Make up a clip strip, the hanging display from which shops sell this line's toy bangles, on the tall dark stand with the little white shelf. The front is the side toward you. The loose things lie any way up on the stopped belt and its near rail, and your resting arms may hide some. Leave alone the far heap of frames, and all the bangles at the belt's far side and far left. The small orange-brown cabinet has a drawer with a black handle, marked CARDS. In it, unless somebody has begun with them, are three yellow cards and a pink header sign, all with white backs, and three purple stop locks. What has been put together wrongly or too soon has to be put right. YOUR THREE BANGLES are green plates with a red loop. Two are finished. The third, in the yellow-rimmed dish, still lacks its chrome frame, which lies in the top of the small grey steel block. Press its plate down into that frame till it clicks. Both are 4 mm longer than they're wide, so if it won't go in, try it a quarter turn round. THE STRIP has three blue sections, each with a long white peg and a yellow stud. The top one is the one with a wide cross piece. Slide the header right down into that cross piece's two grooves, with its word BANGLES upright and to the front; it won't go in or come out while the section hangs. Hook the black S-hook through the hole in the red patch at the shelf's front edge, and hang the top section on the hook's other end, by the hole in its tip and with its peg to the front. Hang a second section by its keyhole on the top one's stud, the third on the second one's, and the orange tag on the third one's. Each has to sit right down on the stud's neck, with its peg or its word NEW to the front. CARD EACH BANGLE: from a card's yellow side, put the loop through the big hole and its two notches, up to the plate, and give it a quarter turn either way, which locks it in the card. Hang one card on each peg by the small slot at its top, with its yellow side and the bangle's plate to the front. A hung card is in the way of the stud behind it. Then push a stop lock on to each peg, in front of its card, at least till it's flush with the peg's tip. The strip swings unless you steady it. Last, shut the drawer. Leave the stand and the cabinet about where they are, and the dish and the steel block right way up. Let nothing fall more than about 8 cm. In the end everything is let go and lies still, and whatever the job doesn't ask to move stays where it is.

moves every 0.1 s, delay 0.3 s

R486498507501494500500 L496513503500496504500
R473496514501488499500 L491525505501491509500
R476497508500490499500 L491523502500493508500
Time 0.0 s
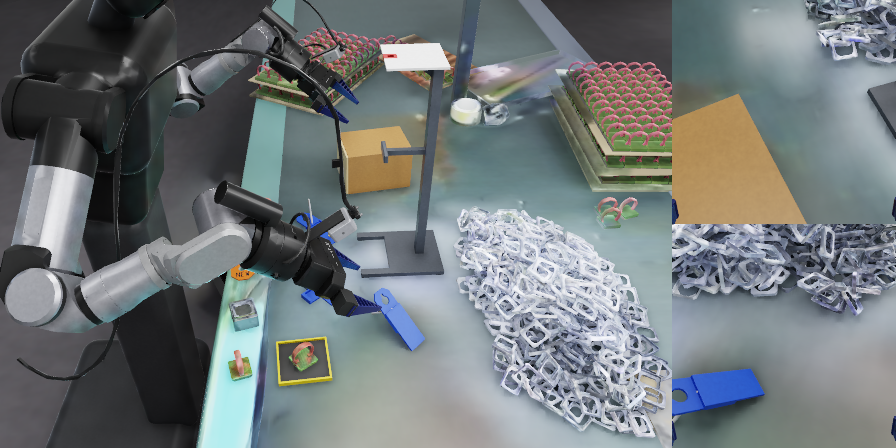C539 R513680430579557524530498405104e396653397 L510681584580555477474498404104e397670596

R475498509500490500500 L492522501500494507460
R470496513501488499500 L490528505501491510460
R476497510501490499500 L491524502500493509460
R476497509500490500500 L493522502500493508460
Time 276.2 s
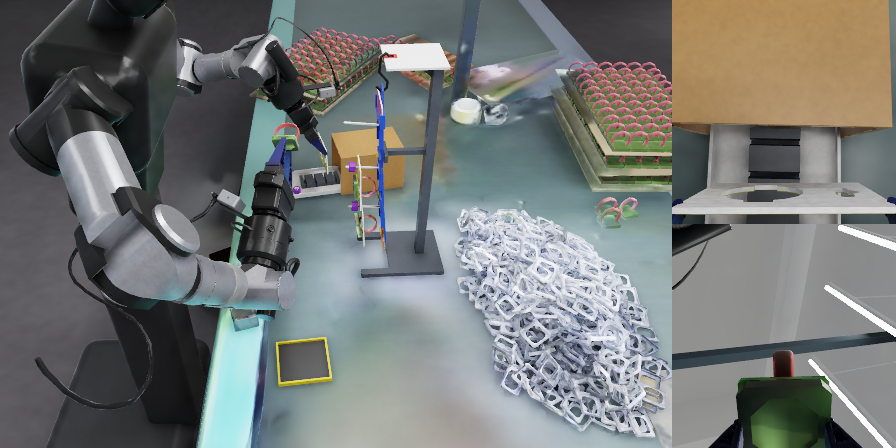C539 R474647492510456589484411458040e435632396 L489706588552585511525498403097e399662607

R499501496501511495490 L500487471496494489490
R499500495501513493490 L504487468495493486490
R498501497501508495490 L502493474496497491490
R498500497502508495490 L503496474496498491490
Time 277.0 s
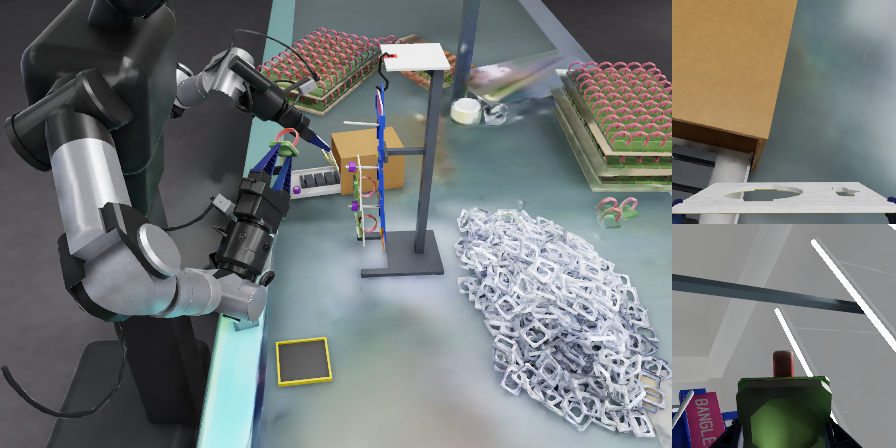C539 R474648489529451582453418467040e428638394 L491695568576563516538477411097e390671594

R499500497502509496490 L494497473495500491490
R499500496501509495490 L495493478495500491490
R499500494501514491490 L497484478494499485490
R499502494502515492490 L501482479492501484490
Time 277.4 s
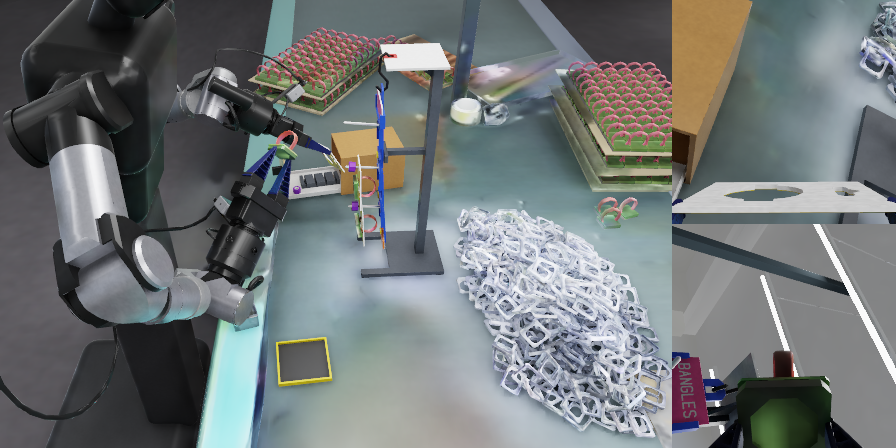C539 R473649487536447577443422473040e424643395 L490692557585551514535465413097e382674586

R499502494502515492490 L506481489492502484490
R499501494502516491490 L506475495492502483490
R499501494502516491490 L503474497492503484490
R499501496501509495490 L501476491492504485490
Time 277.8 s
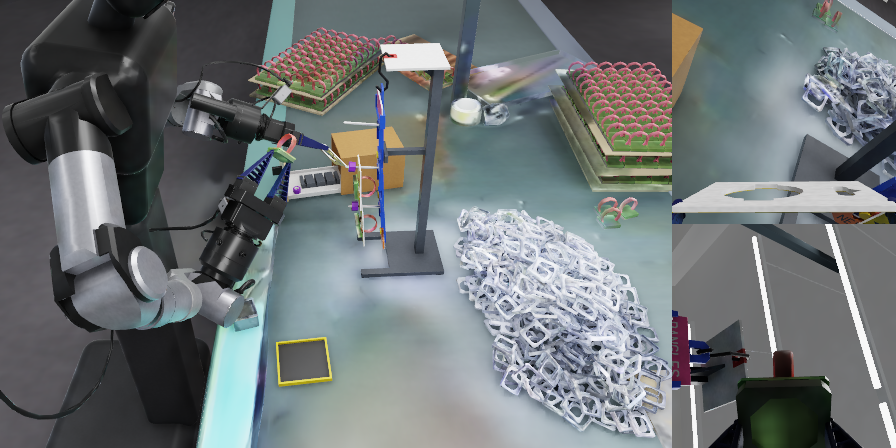C539 R473649484544441567429431486040e420649398 L492683550595530510525448418097e373672583

L501480487492505485490
L501484481491506485490
L501487478492506485490
L499489474492507486490
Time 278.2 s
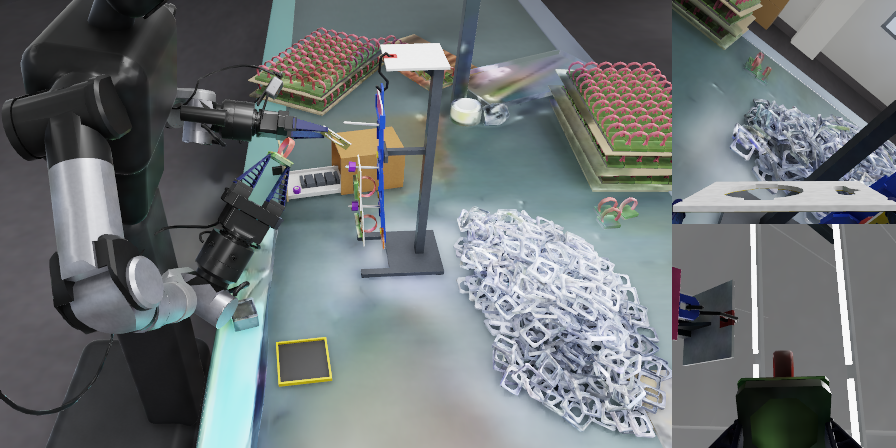C539 R472649483549436560422437496040e417654401 L493671546600506501505434425097e367670580

L497490472491508488490e519505517
L495486467491510487490e535507536
L493484463492511486490
L495492477496506492490
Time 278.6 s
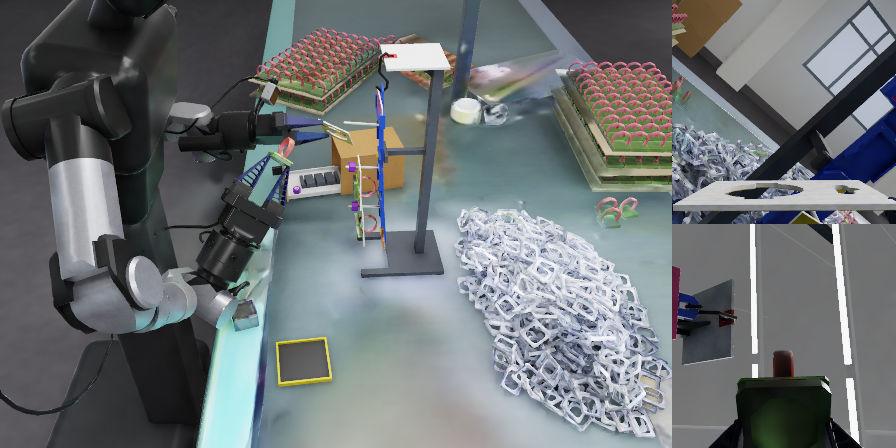C539 R472649483548436560422437496040e417654401 L493665537598484493483425436097e366671576

L493492478496507493490
L490486472493509490490
L492490477496507492490
L490491478496508493490
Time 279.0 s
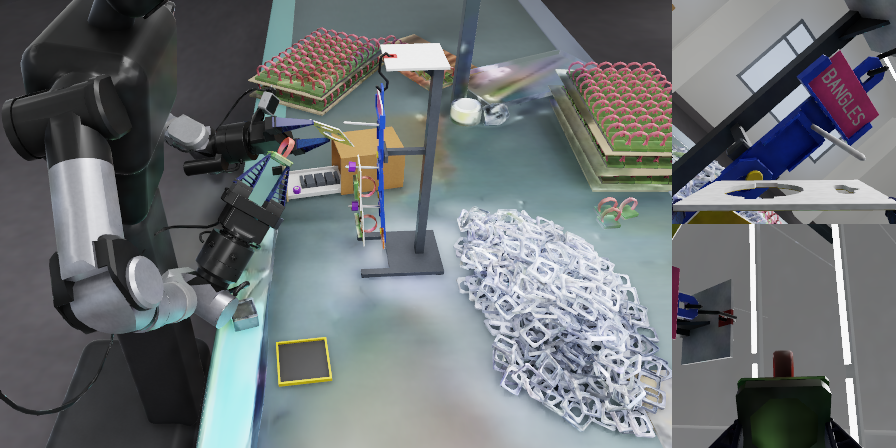C539 R472649483548436560422437496040e417654401 L490659526593467484464423447097e377673584

L486487473494510491490
L488489477495508493490
L487489478495509493490e522501503
L482485475494511492490e526501503
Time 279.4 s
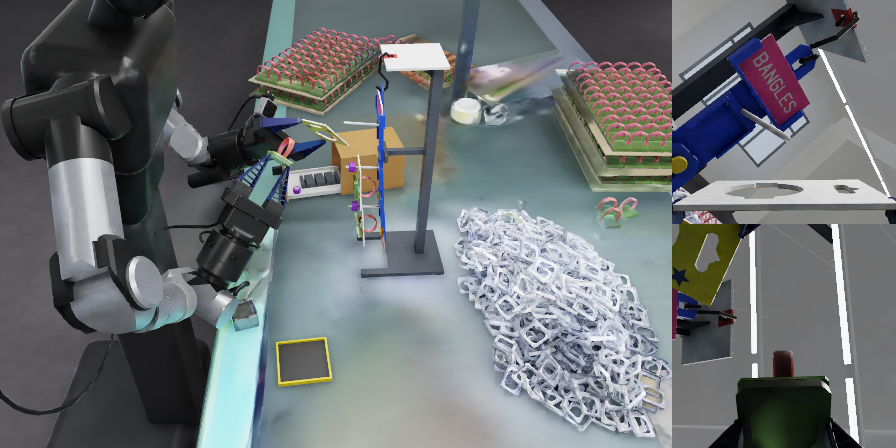C539 R472649483548436560422437496040e417654401 L486653516585454476448425459097e385674587

L485488478496509493490
L486490481496509494490
L486490482496509494490
L488490484497508494490
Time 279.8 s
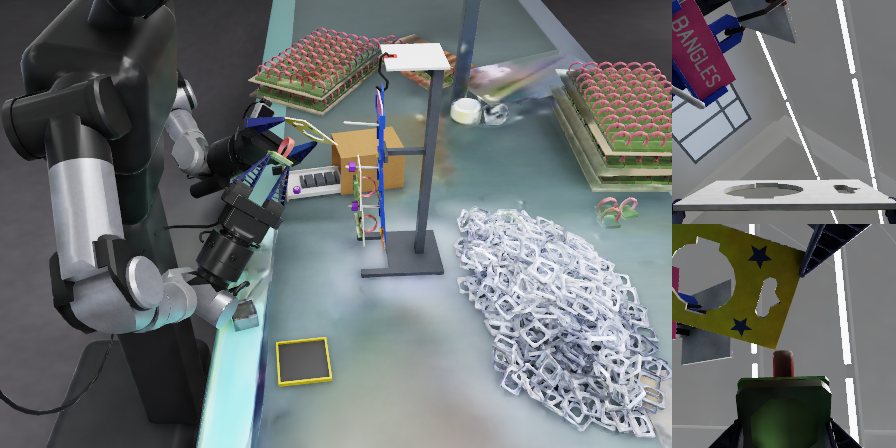C539 R472649483548436560422437496040e417654401 L480648507577444470436428472097e394675588

L491492487497506496490
L494493489497506496490
L496494489497506496490
L498495491498504497490
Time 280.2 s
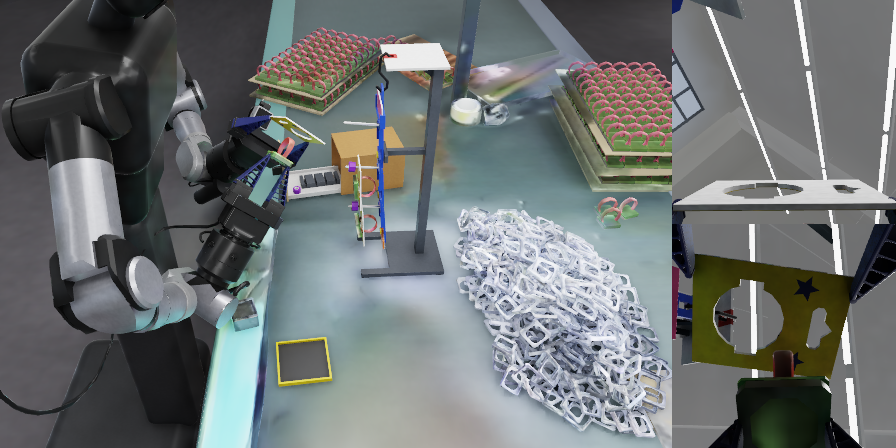C539 R472649483548436560422437496040e417654401 L476644501569436465428432483097e400675587

L498496492498504498490
L498496494498504497490
L498496494499503497490
L498496493499503498490
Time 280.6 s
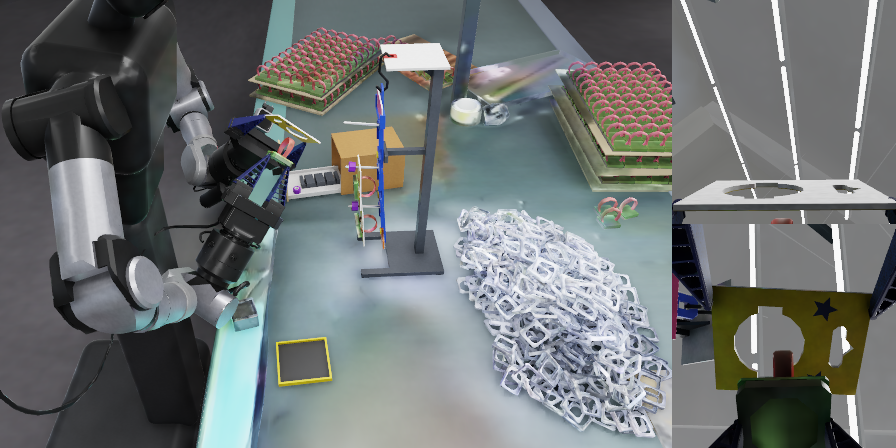C539 R472649483548436560422437496040e417654401 L475642498563432463425435491097e404675586

L497496493498503498490
L498498496
L499500497
L499500498
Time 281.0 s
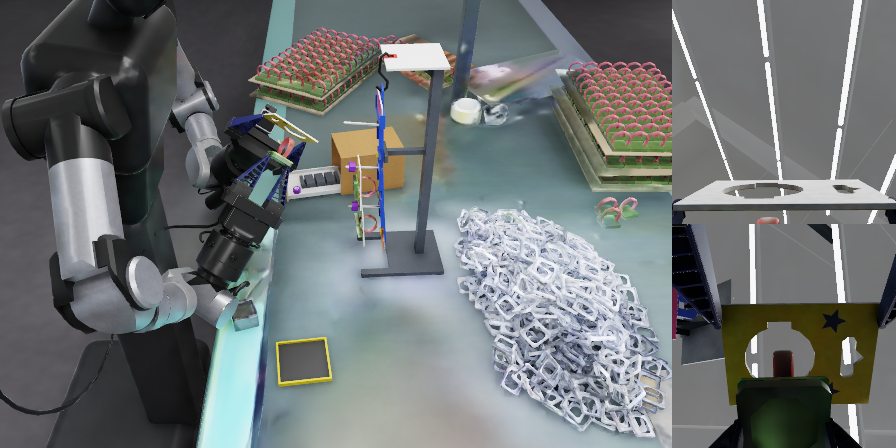C539 R472649483548436560422437496040e417654401 L474641496559429462422437496097e407675585

L499499499
L499499499
L499499499
hold
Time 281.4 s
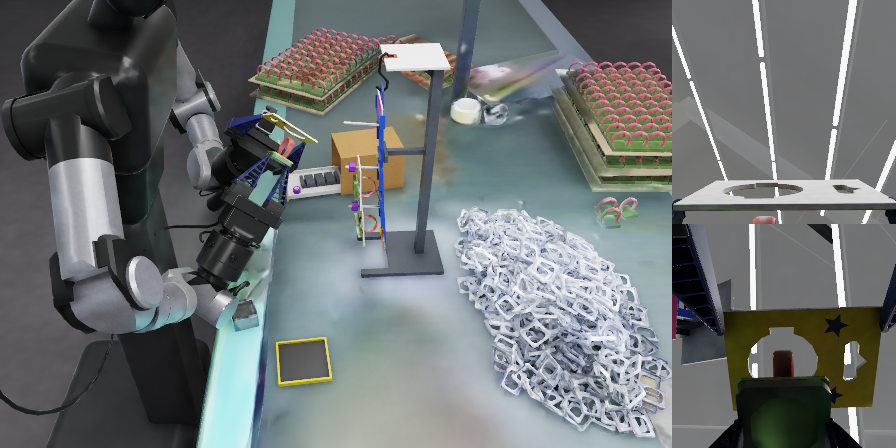C539 R472649483548436560422437496040e418654401 L474641496559429462422437496097e407675584

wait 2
R503496503
R505493505
R506491507499499499490
R507491507
R507491507
R506492507
R506492507
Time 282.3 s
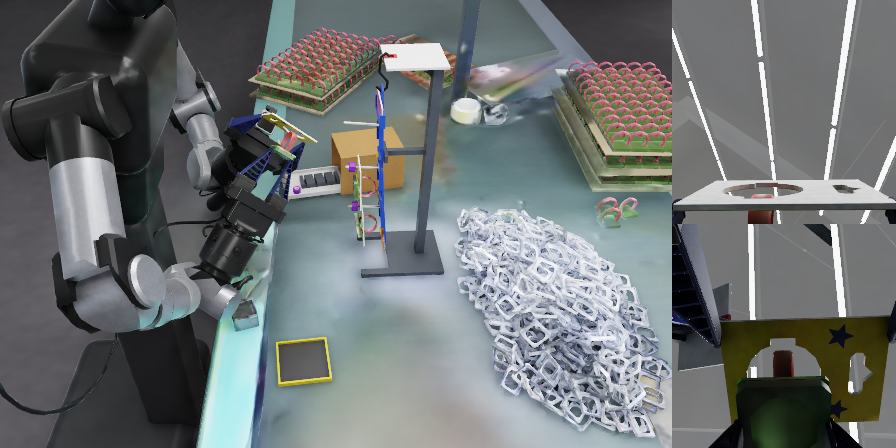C539 R475646485548436560422438496040e419653401 L474641496559429462422437496097e408675584

R506491508
R506491508
R506491508
R504494505
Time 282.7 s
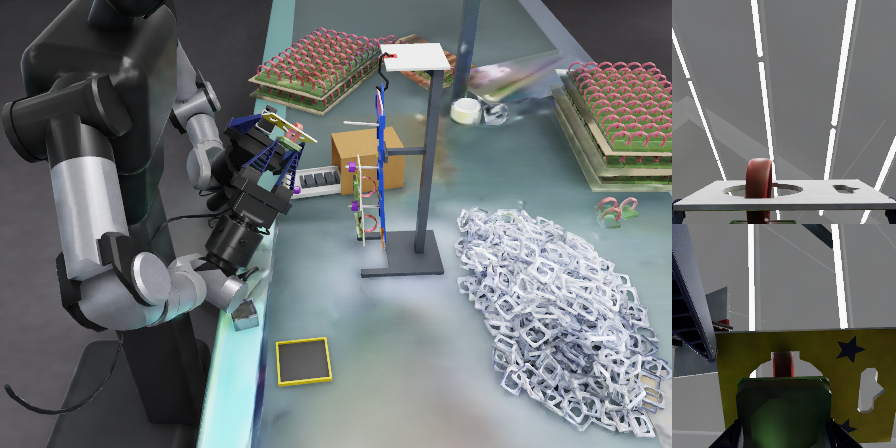C539 R477643488548436561422438496040e421653401 L474641496559429462422437496097e408675584

R501497501
hold
hold
R501500500507491510490
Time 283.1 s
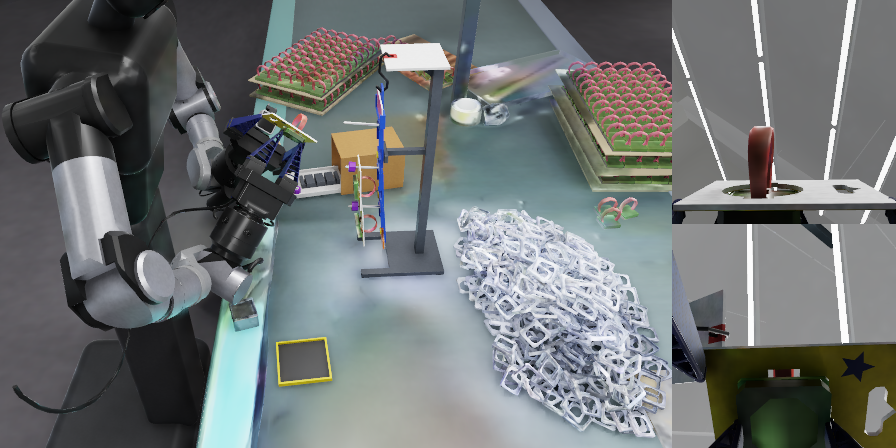C539 R478641490547436561422438496040e422653402 L474641496559429462422437496097e408675584

R501500500515482519490
R499500501516479521490
R500500500516479522490
R499499499516479521490
R500499499516479521490
